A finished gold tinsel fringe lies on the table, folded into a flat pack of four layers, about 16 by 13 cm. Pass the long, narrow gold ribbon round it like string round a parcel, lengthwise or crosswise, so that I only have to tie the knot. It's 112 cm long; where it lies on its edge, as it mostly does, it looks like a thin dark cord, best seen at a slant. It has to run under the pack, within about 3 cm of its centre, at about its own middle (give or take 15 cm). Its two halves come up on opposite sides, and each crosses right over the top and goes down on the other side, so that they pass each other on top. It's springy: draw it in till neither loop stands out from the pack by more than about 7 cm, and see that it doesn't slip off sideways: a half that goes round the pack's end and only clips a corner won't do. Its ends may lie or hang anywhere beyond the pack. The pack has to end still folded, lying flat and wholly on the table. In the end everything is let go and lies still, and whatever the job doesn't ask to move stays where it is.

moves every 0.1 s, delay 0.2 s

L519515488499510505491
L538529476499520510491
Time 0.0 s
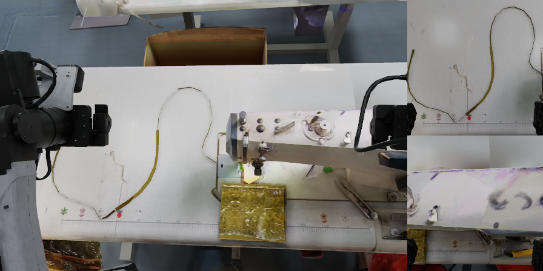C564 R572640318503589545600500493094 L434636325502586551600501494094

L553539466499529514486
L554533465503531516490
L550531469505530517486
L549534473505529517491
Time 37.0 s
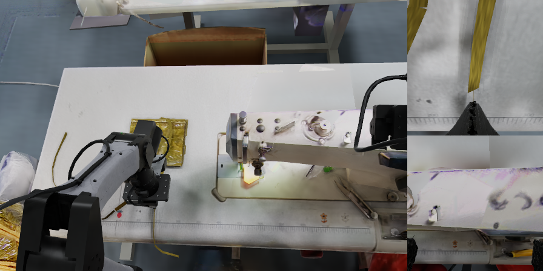C564 R572640318503589545600500493094 L451711305499598481600500496001

L500501503
L500500503
L500500502
hold
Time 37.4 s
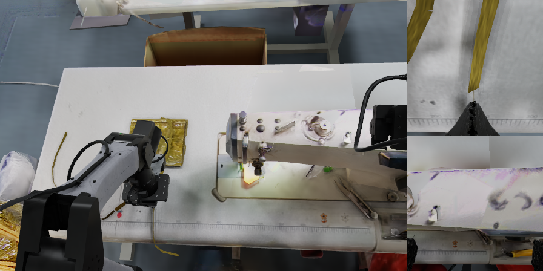C564 R572640318503589545600500493094 L450712305499598482600501495001

hold
hold
hold
hold
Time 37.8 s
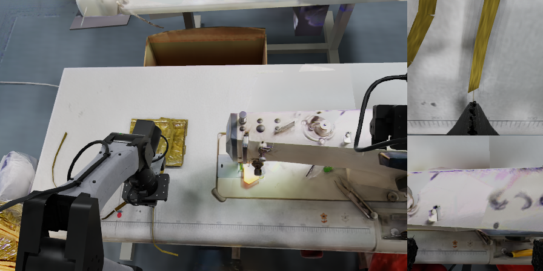C564 R572640318503589545600500493094 L450712306499598482600501495001

L501500500499500500521
L501500500499500500521
L501500500500500500513
hold
hold
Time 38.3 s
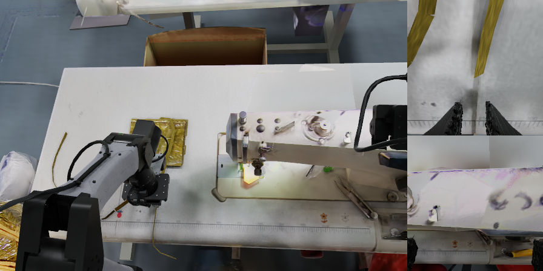C564 R572640318503589545600500493094 L450712306499598482600501495021

hold
L500483500
L500466500
L491454500500495500500
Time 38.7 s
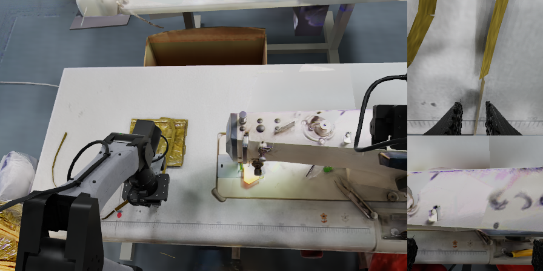C564 R572640318503589545600500493094 L450712306499598483600501495021

L483451500500490500500
L463468494499480501500
L449484490498472502500
L441494490499467502506
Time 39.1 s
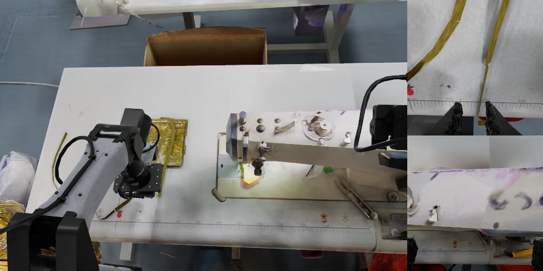C564 R572640318503589545600500493094 L447700309500599488600500502021

L440497494501467503505
L441499496502467503505
L441499500504467504500
L439500506506466504500
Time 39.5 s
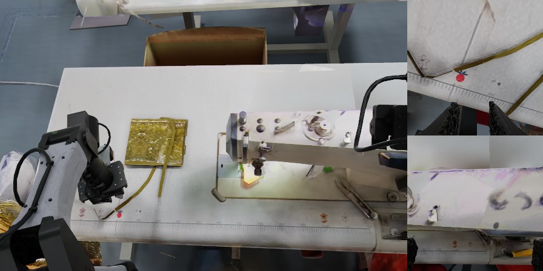C564 R572640318503589545600500493094 L425698306503599489591502541027

L436501511507465505500
L434502514507465505505
L433503514507464505505
L441502513506475504500
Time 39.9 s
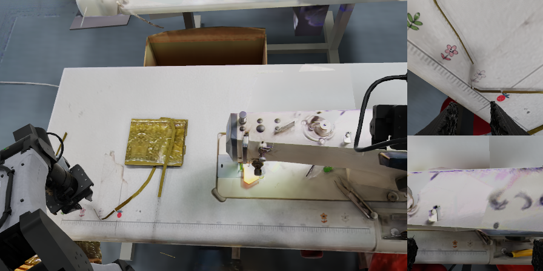C564 R572640318503589545600500493094 L409698304503600494573502569029

L449502512504486503500
L468501511503495502500
L481501510
L491501507
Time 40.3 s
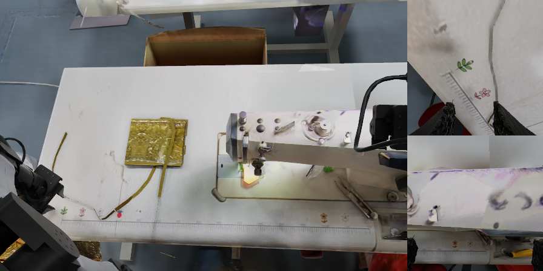C564 R572640318503589545600500493094 L392699306501600498553501585033

L492501507
L492501507
L492501507
L493501506
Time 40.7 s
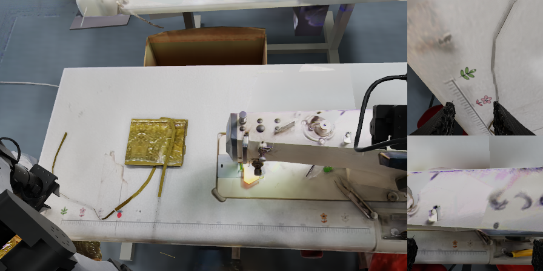C564 R572640318503589545600500493094 L390699306501600498552501585033

L495501504
L498500502
hold
hold
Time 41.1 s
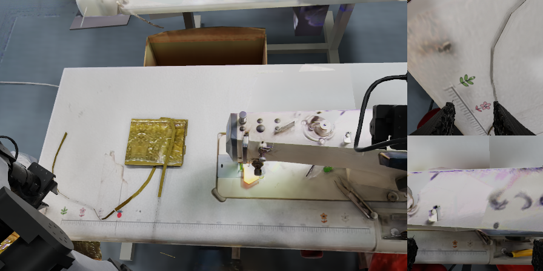C564 R572640318503589545600500493094 L388699308500600499552501585033

hold
L499510507
L499519513
L499518513
L500518512
L501516512
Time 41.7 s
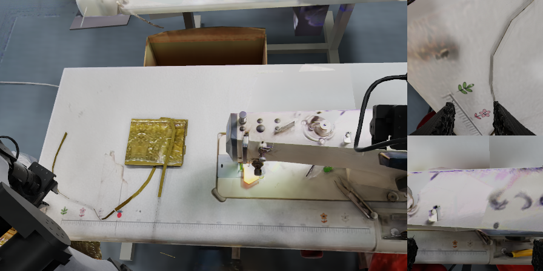C564 R572640318503589545600500493094 L387703309500600499552501585033

L503516510
L505518506
L506517503
L508517500
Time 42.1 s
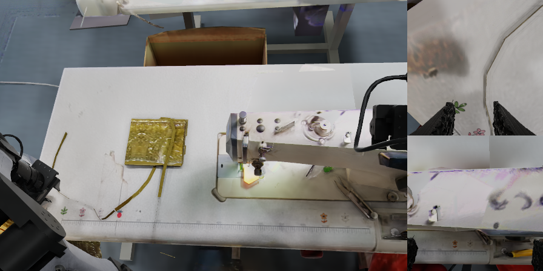C564 R572640318503589545600500493094 L385707312499600500553500585033

L510515497498498498500
L510515496498498498500
L510515496498499498500
L511517496497499498500
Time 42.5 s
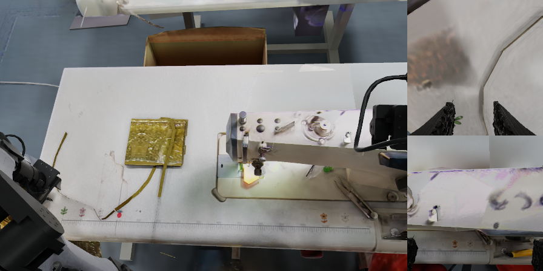C564 R572640318503589545600500493094 L384709314498600501552500585033

L511518495497499497500
L511515495497499497495
L511511495498499498495
L511509495498499498495
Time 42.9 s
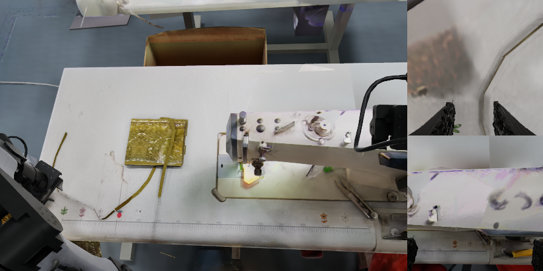C564 R572640318503589545600500493094 L384712314498600501552500586032

L511508495498499498495
L511507495498499498495
L511507495497499498495
L509505496498500498495
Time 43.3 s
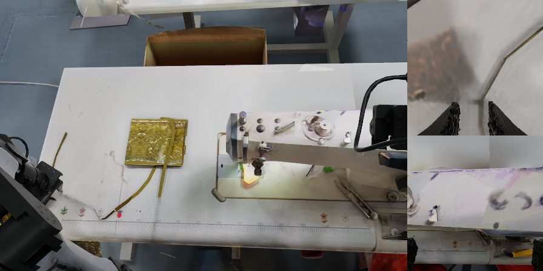C564 R572640318503589545600500493094 L385713314498600501552500586023

L505502498499500499495
L503501498499500499495
L502501499499500500495
L501500499500500500495
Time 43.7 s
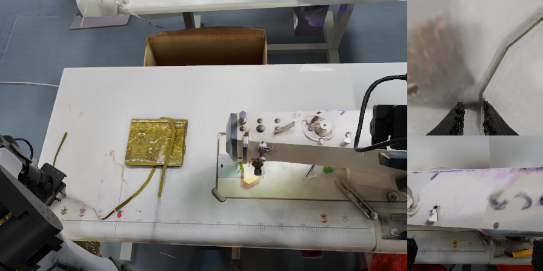C564 R572640318503589545600500493094 L387714313500600500551500586017

L501500499500500500495
L500500499500500500495
L500499499500500500495
L500499499500500500495
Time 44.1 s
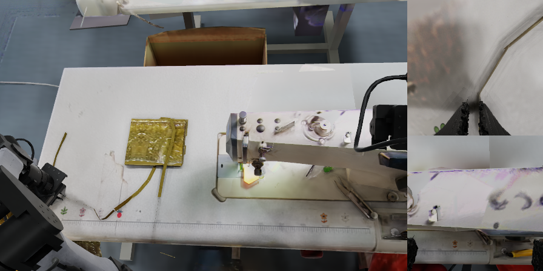C564 R572640318503589545600500493094 L387715313500600499551501586010

L500499499500500500495
hold
hold
hold
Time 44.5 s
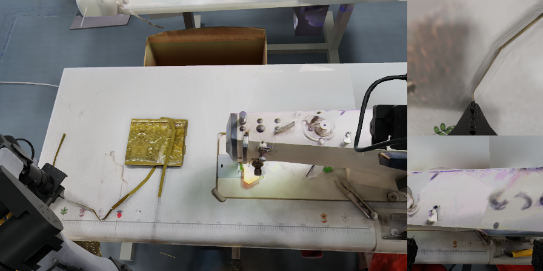C564 R572640318503589545600500493094 L387715313500600499551501586000

hold
L500499499500500500508
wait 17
L500500500500500500522
L500500500500500500522
L500500501500500500513
L499499502
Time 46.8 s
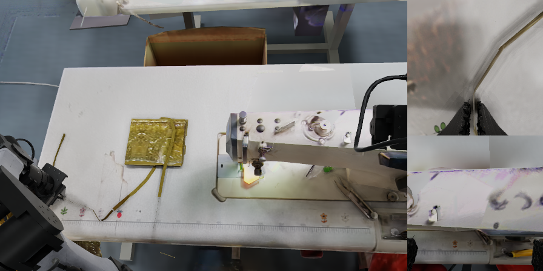C564 R572640318503589545600500493094 L387715313500600499551501586015

L499499501
L498499501
L498500501
L498502501
L499503501
L499503501
L499504501500500500495
L499504501500500500495
L499504501500500500495
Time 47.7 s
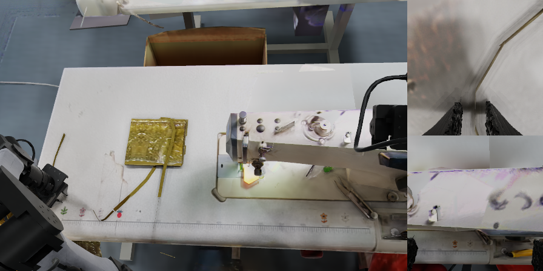C564 R572640318503589545600500493094 L388715312500600499551501586020

L499504501500500500495
L499504501500500500495
L499504501500500500495
L499504501500500500495
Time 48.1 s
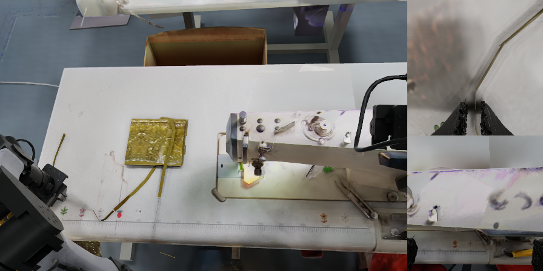C564 R572640318503589545600500493094 L388715312500600499551501586012

L499503501500500500495
L499503501500500500495
L499503501
L499503501
